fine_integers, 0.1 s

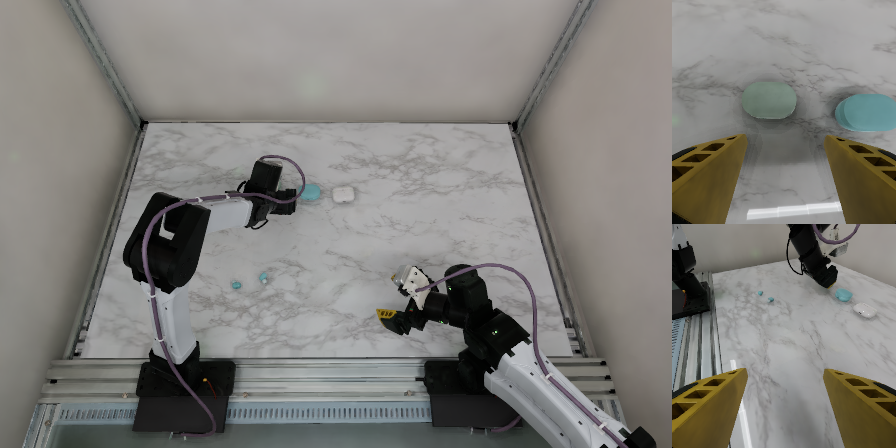R 150 -122 114, 40 79 -47, 89 -45 0, 79. L 457 151 32, 65 -6 -76, -9 -100 1, 76. Camera -164 1 956, 50 -1 -86, -1 -100 1
15015,-12250,11376,-19681,-12167,-11807,7850,45700,15061,3218,29096,-1246,10775,7609

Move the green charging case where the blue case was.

15007,-12244,11359,-19698,-12164,-11787,7866,47288,15888,4769,28271,-1283,12754,7656
